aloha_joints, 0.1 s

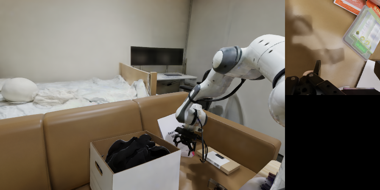R joints -36 67 10 -96 8 151 32, 533 -220 108, -2 27 -96, 93 35 8, 89. Camera 0 465 736, 80 -53 -27, -54 -84 3
[-0.625, 1.163, 0.178, -1.669, 0.133, 2.635, 0.554, 1.00]

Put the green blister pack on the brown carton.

[-0.562, 1.223, 0.163, -1.580, 0.237, 2.563, 0.805, 0.99]
